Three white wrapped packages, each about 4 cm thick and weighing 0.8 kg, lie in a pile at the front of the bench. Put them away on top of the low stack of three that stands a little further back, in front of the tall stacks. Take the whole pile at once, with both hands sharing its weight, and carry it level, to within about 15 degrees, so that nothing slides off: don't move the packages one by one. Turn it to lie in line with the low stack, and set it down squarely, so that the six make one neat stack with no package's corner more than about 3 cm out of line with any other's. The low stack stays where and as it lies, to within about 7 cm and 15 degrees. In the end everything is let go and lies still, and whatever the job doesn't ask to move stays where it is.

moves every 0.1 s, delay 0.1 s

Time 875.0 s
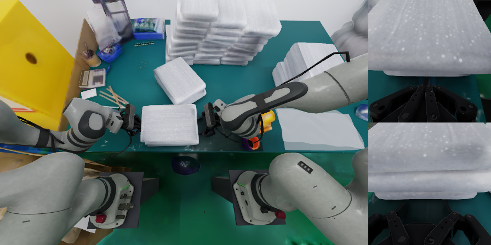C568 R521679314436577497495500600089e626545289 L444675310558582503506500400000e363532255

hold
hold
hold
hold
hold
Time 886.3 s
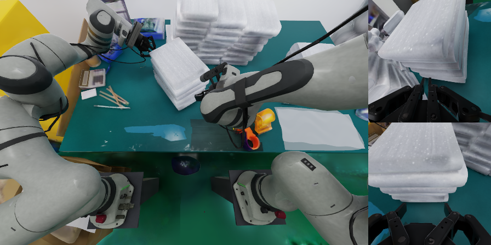C568 R525639350465578552583500556089e594514262 L458639416575564486445550433015e386581306

R526466488 L456472496500500500537e480494491
R529464485e503489425 L458474497500500501540
R532460484e498491413 L462475498500500500540
R530462486e494495415 L474481499500500501540
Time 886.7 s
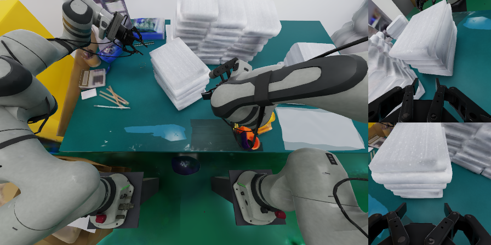C568 R532631347465578551583501556089e598511247 L441628414576564486445550433049e380578303

R529466486e489498420 L480485499500500500534
R521475490e488500439 L490492500500500500526
R515484493e490501458 L496497500500500500518
R507492497e494501480 L500499500500500501509
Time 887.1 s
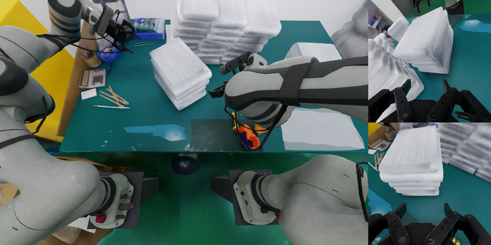C568 R540622343465579551583500556089e598510228 L434624413576564485445550433087e379577303

R499497500
R499497502 L498498501
R500497502 L497498501
R500497502 L498499501
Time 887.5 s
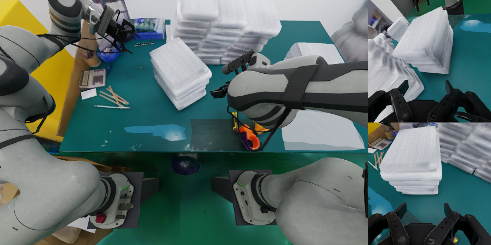C568 R540622342465579551582500557089e596510225 L435624413575564486445550433088e379577303

R500497502
R499498501
hold
hold
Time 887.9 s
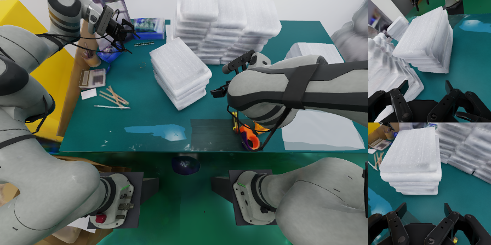C568 R540622343465578551583500556089e596510225 L434624413575564486445550433088e380577303

hold
hold
hold
hold
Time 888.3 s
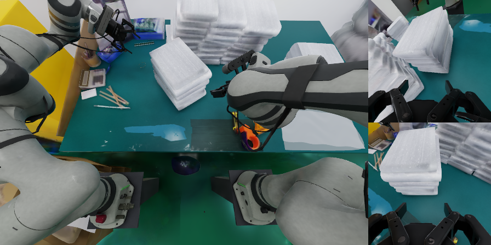C568 R540622343465578551583500556089e596510225 L434624414575565486445549433088e380577303

hold
hold
hold
hold
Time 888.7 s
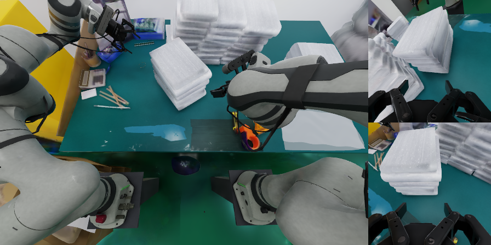C568 R540622343465578551583500556089e597510225 L434624414575565486445549433088e380577303

hold
hold
hold
hold
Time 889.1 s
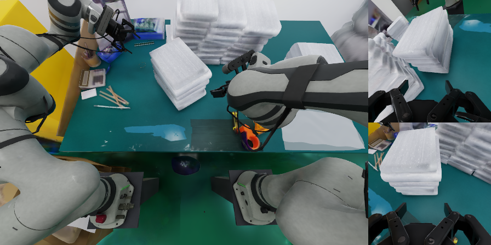C568 R540622343465578551583500556089e597510225 L434624414575565486445549433088e380577303

done
